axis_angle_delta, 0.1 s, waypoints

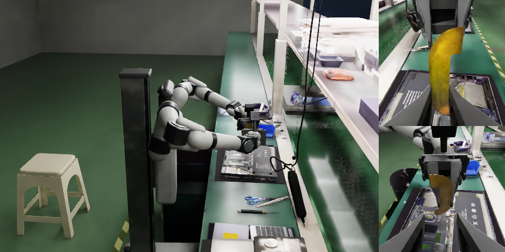R 407 -50 179, 0 98 -19, 100 0 -1, 35. L 414 17 150, 0 -98 -21, -100 0 -1, 18. Base. Camera 156 -1741 832, -1 94 -34, 100 1 0

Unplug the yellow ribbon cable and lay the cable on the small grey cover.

right position: 0.0 0.8 0.0; rotation: 0.45 -0.07 0.89 0.7; gripper: 3.6
left position: -0.2 0.0 0.0; rotation: -0.99 0.09 -0.14 0.9; gripper: 1.3
base: 0.0 0.0 0.0
